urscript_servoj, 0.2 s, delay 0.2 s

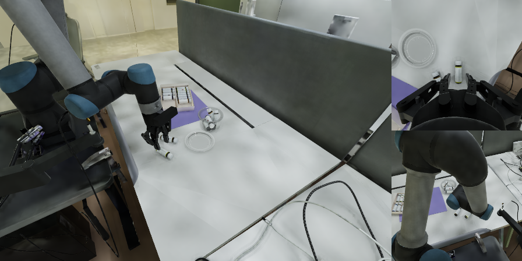R joints -235 -66 134 -165 -91 11, 363 -300 67, 5 -12 -99, -91 -41 0, 42. Camera 218 -810 583, 38 64 -66, 86 -51 0
servoj([-4.1072, -1.1515, 2.3334, -2.8870, -1.5964, 0.1844])
rq_move(130)

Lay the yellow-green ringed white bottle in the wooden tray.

servoj([-4.1112, -1.0251, 2.3236, -3.0048, -1.5963, 0.1804])
